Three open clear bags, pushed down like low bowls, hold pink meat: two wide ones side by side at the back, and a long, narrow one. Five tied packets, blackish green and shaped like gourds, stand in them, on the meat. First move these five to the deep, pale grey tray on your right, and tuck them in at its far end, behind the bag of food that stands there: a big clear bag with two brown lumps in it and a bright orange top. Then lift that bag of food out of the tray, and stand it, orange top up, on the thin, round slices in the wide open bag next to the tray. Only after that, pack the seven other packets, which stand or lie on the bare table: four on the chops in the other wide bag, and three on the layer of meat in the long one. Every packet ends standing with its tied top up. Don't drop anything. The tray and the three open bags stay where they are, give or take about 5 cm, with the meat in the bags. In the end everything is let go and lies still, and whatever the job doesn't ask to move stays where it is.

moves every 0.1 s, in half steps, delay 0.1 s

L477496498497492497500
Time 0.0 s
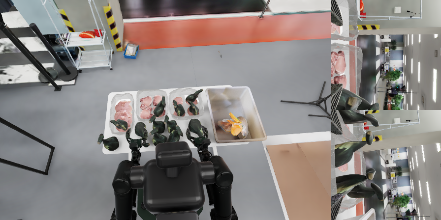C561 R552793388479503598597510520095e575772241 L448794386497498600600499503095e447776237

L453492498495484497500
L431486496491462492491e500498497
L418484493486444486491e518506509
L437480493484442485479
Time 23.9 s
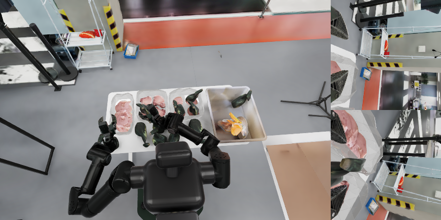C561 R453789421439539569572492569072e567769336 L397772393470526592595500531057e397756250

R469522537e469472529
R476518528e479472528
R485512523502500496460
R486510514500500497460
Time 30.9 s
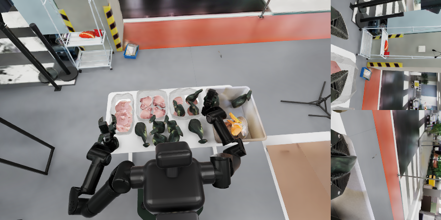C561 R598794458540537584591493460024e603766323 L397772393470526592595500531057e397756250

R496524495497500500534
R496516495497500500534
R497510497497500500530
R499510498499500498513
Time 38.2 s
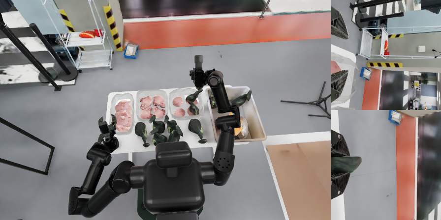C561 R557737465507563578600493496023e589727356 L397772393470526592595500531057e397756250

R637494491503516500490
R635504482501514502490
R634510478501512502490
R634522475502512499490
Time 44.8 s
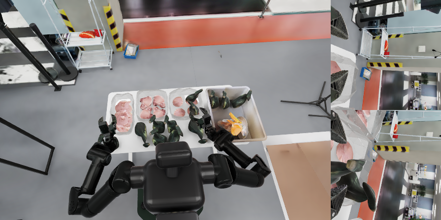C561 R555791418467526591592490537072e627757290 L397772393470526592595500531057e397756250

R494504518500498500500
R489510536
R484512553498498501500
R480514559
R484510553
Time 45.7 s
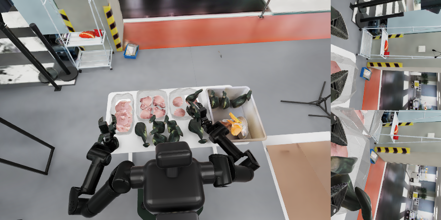C561 R550796433465527590592491539056e618765301 L397772393470526592595500531057e397756250

R498502504500500500460
R500500503500500500466
R500500503500500500474
R500500500500500500476
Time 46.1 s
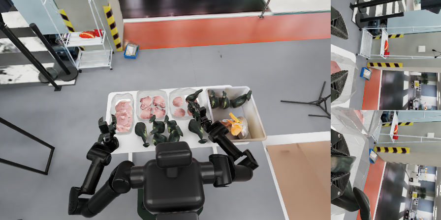C561 R549796434465526590592491539025e617765302 L397772393470526592595500531057e397756250

R500500500500500500476
R500500500500500500476
hold
R497476500
R494452500
R480402498503504500490
R467364499506510500490
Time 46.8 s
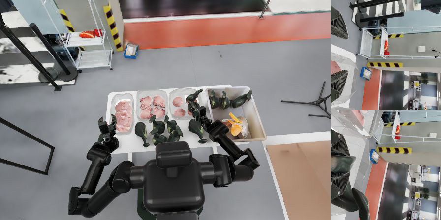C561 R549790433468530590593491536024e619763303 L397772393470526592595500531057e397756250

R487344479507516502490
R520346459507522502490
R548356446507528499490e505496493
R558366438506532500490e496506498
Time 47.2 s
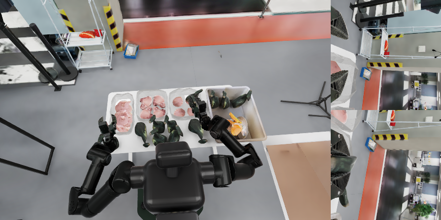C561 R552763425483529594597490520024e620761306 L397772393470526592595500531057e397756250

R576378441505536503490
R589382448507536502490
R610432478507536499490
R621478507507538499490
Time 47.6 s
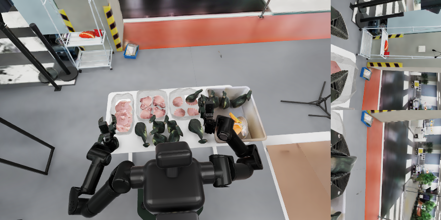C561 R568745415505528596600492497024e620761306 L397772393470526592595500531057e397756250

R628528530500542500490
R627542550498544501490
R605554555498540501490
R584554555501536502490
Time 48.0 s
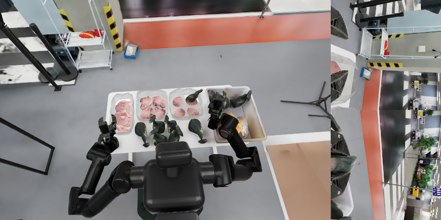C561 R597751424538526589593491463024e618764305 L397772393470526592595500531057e397756250

R550550537500524503490e460532515
R525542520500514503490e465528506
R511518509501506502490
R504502502
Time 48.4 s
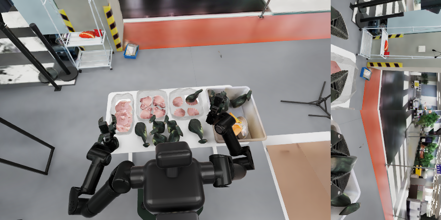C561 R604760429548527583588492453024e612768307 L397772393470526592595500531057e397756250

R501494502
R501494502
R500494500
R500492500
R500494500
R503494500
R502496499
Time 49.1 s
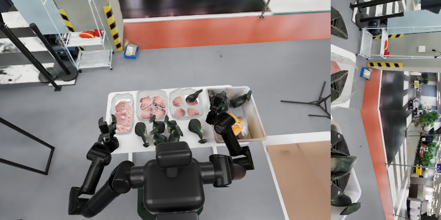C561 R604760429548527583588492452024e612769307 L397772393470526592595500531057e397756250

hold
hold
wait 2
R508518506500506500490
R516534513500512500490
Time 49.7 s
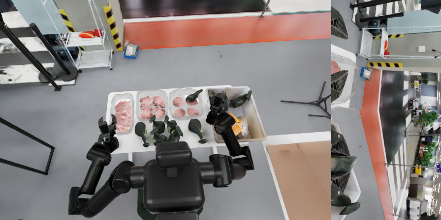C561 R605760429550526583586492450024e610770307 L397772393470526592595500531057e397756250

R516572515497518500490
R517592517497522500490
R510612515496520501490e438540498
R508614512498516501490e437538493
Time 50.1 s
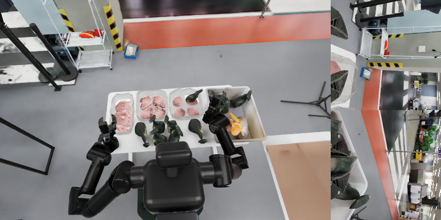C561 R610775432562525574578492438024e604774307 L397772393470526592595500531057e397756250

R502600506497508503490
R501584502
R503556503
R500546500
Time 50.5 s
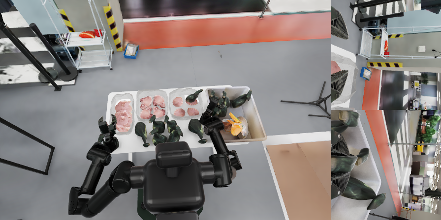C561 R610791434564526572576492435024e597778306 L397772393470526592595500531057e397756250

R498532501
R497526500
R497516500500500500535
R499510498500500500535
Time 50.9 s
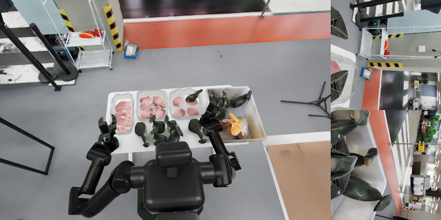C561 R611795434565526572576492435027e596779305 L397772393470526592595500531057e397756250

R497508500497498500530
R496510498497498500513
R496508498
R496508498
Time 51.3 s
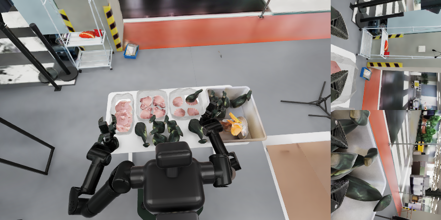C561 R611795434564526572576492435056e596779305 L397772393470526592595500531057e397756250

R497506500
R499504498
R499504498
hold
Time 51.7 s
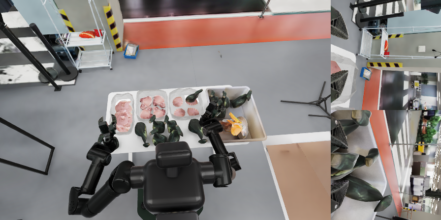C561 R610796433564526572576492435057e596779305 L397772393470526592595500531057e397756250

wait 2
R488484486
R477468473
R447438472505498509500
R422420477507496518500
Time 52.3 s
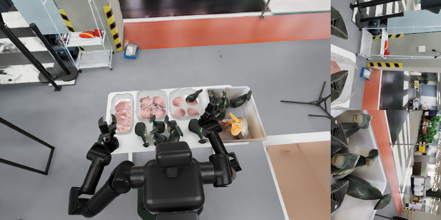C561 R605791429563528572576493436057e594780304 L397772393470526592595500531057e397756250

R399436507517492538508
R388462535525488557508e424524507
R395496550527488566507e426522505
R409512559526490567500
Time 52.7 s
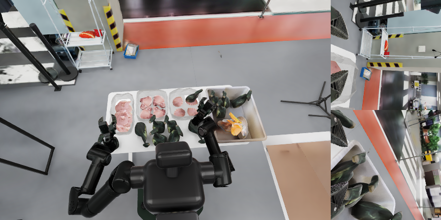C561 R585783433547536580578525443063e586783305 L397772393470526592595500531057e397756250

R423532560520492557500
R430536560519494550500
R450532543510498531500e489494525
R469522529502500514500e515490530
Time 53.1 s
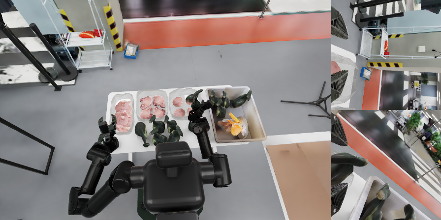C561 R567789445527538589564562454065e574785306 L397772393470526592595500531057e397756250

R484504519
R495500507
R501498502
hold
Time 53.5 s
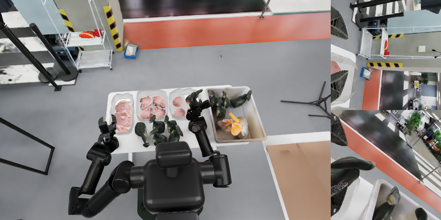C561 R564791448525538589561565455065e575783311 L397772393470526592595500531057e397756250

hold
R506504519
R510512536
R516518550503500500500
R520520557e522476550
R517520548e527474548
